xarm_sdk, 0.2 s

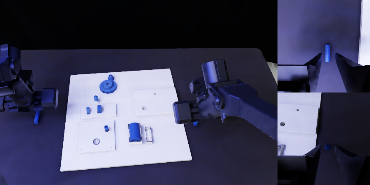R 343 -192 75, 49 8 -87, 16 -99 0, 31. L 380 328 49, 25 2 -97, 6 -100 0, 30. Camera -120 -2 713, 65 -1 -76, -1 -100 0
right.set_servo_cartesian([343.1, -192.1, 74.8, -179.9, -29.8, 9.2])
right.set_gripper_position(310)
left.set_servo_cartesian([379.6, 328.5, 49.1, 180.0, -14.4, 3.6])
left.set_gripper_position(295)

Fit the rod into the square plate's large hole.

right.set_servo_cartesian([343.2, -192.4, 74.9, -179.9, -29.8, 9.2])
right.set_gripper_position(307)
left.set_servo_cartesian([379.6, 328.8, 46.0, 180.3, -14.4, 3.7])
left.set_gripper_position(305)
